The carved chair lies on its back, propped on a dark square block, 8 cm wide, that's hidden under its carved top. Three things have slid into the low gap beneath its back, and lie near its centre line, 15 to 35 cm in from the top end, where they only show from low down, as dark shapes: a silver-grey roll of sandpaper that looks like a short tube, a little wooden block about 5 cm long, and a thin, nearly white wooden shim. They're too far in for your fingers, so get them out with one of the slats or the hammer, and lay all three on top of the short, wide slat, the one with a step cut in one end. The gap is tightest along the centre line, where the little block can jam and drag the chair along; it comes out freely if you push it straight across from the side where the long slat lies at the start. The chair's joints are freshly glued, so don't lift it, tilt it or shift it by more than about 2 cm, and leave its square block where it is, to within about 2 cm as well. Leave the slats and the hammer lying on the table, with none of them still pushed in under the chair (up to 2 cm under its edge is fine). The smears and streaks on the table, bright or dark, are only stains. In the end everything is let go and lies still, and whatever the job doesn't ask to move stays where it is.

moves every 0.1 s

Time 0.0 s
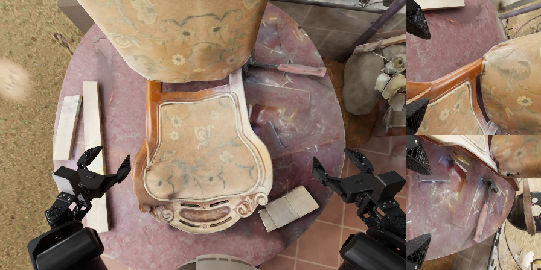C579 R587679273481560578597498524092e572668155 L419677276524557579595502470092e425668157

L498511493496501493500
L495521487492502487500
L489526484490501485500
L489525484490502485500
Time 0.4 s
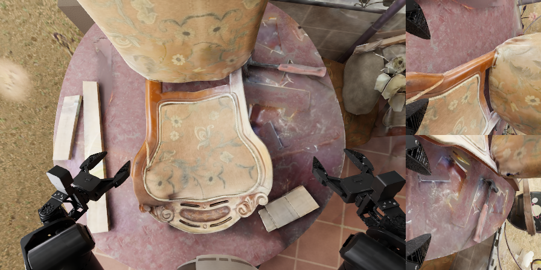C579 R587679273481560578597498524092e572668155 L419685271538560571592481467092e423668158

L488524484490502485500
L488522484490501485500
L489519484490501485500
L489518484490502485500e475491502
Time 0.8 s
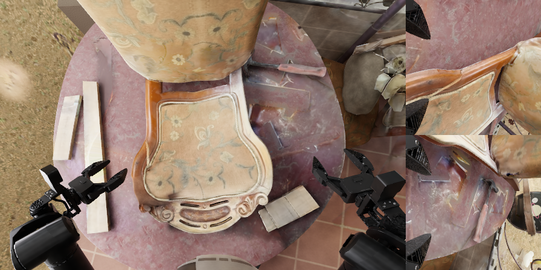C579 R587679273481560578597498524092e572668155 L417693264554558561584456468092e417666159

L488516484490502484500e473489503
L486515482489502485500
L487512483489502485500
L486511484489502485500
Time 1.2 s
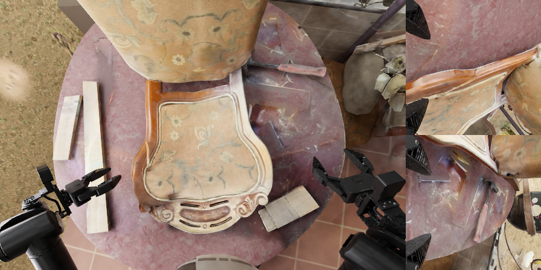C579 R587679273481560578597498524092e572668155 L412698257569552550570433473092e406661161

L486509484489502485500
L486507484490502485500
L485505485490503485500
L484504485489503485500e466474511
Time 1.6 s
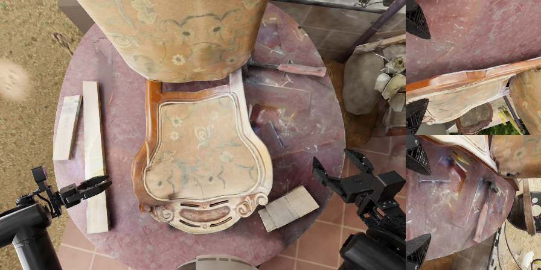C579 R587679273481560578597498524092e572668155 L408699250582540540551416481092e396655165

L482503486489503485500e465470514
L478504484488502486500
L480502486489502486500
L483501490492502489500
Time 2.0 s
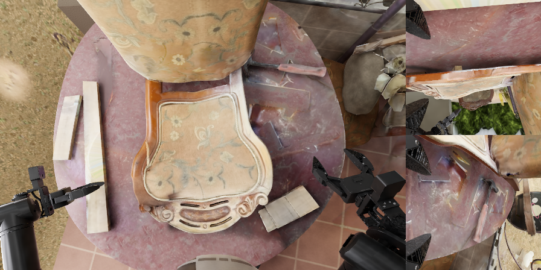C579 R587679273481560578597498524092e572668155 L400699245591527532531405492092e385645172

L486501492493502491500e482478522
L492501495495501495500e486481514
L492504494495501498500
L493501495496501496500
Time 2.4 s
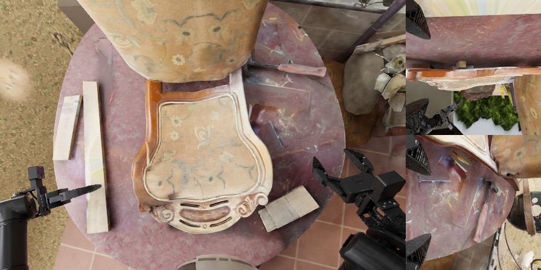C579 R587679273481560578597498524092e572668155 L397698243593520529522402497092e380639179

L492500495496501496500
L492501494496501497500
L493502494496501497500
L494503494496501497500
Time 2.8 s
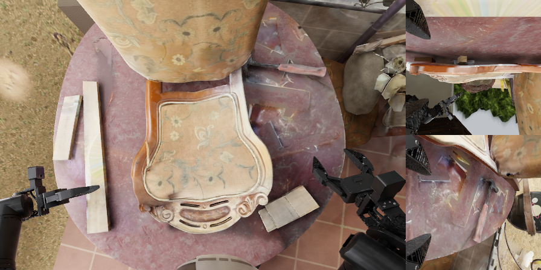C579 R587679273481560578597498524092e572668155 L395697243595514529515401500092e376632186

L493503492496502498500
L494504492496502499500
L495504494497502500500
L498503496
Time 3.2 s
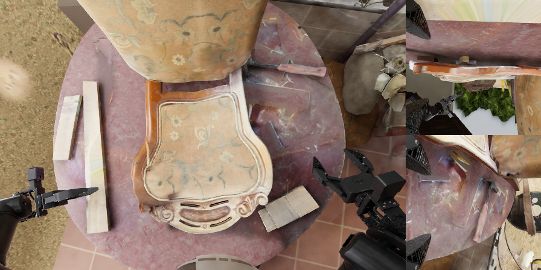C579 R587679273481560578597498524092e572668155 L394698241595514527514401503092e375628192

L499501498
hold
hold
hold
hold
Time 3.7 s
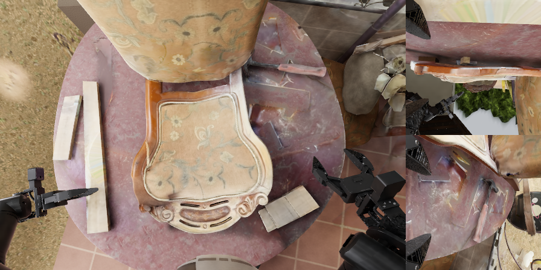C579 R587679273481560578597498524092e572668155 L393698241595515527514401504092e375627192

hold
hold
L505503495499500507500
L510506489497500515500
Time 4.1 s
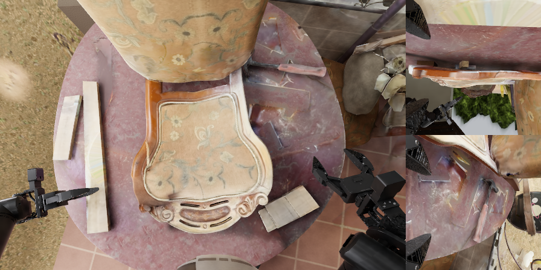C579 R587679273481560578597498524092e572668155 L394700241593522528522403504092e373622190

L512504482496502517500
L514504480496503516500
L513506479495502516500
L510507478495502516500
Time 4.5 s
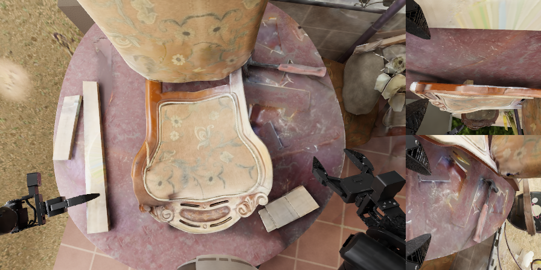C579 R587679273481560578597498524092e572668155 L398702235585546526546412508092e368600185

L508507478495502516500
L507507479496501517500
L504506479496501517500
L502506478495501516500
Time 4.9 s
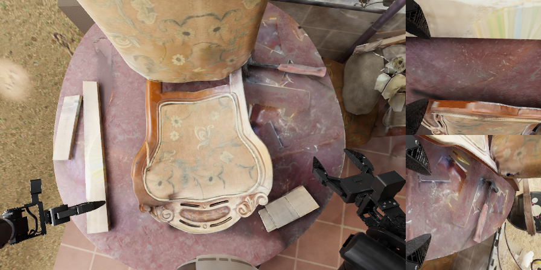C579 R587679273481560578597498524092e572668155 L399706228570568522567427512092e370584185

L500507480496501516500
L500507481497501516500
L498507481496501516500
L497506480496501516500
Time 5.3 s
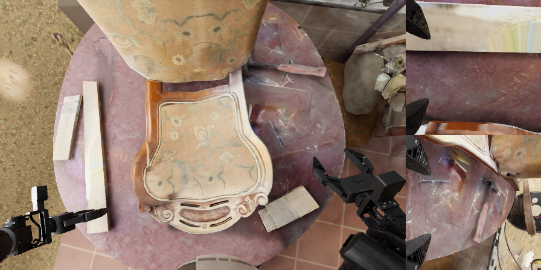C579 R587679273481560578597498524092e572668155 L396710221550585517584447514092e372574185

L495506481497500516500
L494506481496500516500
L493505480496501516500
L492504481497501516500
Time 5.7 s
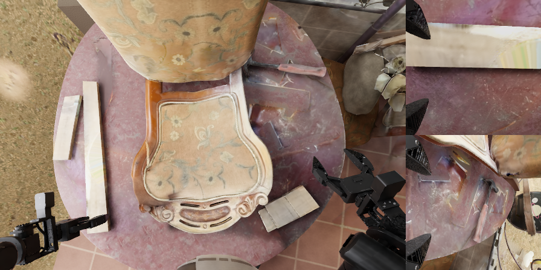C579 R587679273481560578597498524092e572668155 L391713214527595514594471516092e375567184

L492504481497500514500
L494503483497500512500
L495502486497501510500
L500501491498501505500
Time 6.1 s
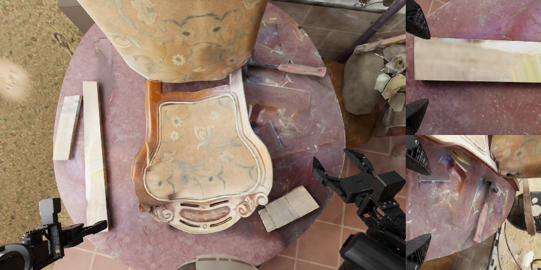C579 R587679273481560578597498524092e572668155 L388714208511599510598487516092e376565184

L500501493499500504500
L497501493499500505500
L498501492498500504500
L498501493498500504500
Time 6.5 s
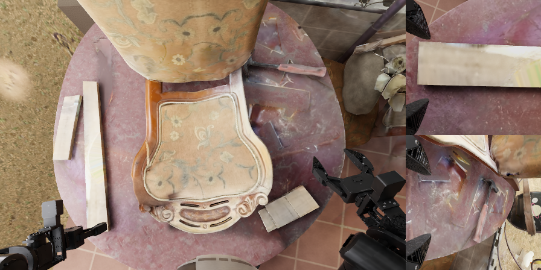C579 R587679273481560578597498524092e572668155 L386714206504600509599495516092e376565184

L498501493499500504500
L499501494499501504500
L499501493499501504500
L501501496
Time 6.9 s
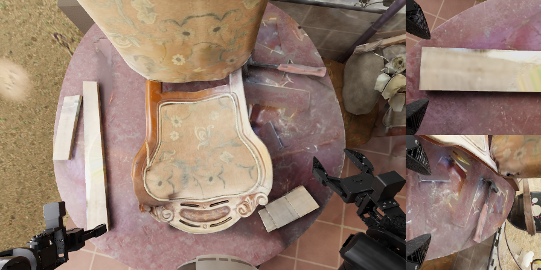C579 R587679273481560578597498524092e572668155 L385714205498600508599500515092e376565185

L502501497
L502501498
L502500498
L502500498
L502501498
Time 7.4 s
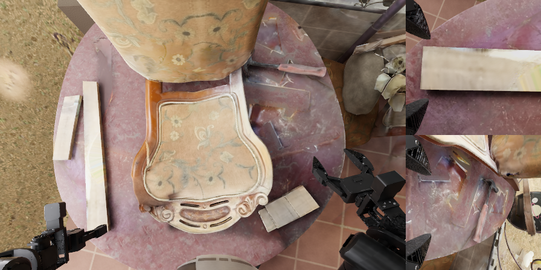C579 R587679273481560578597498524092e572668155 L385714204498600508599501515092e376565185

hold
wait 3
L500509500
L500516500
L499516500
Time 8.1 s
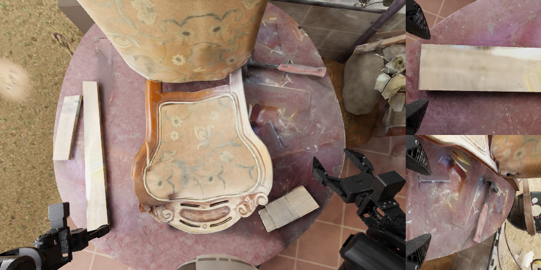C579 R587679273481560578597498524092e572668155 L385718203499600507599500515092e374569185

L499511500
L498510501
L498509501
L498508501
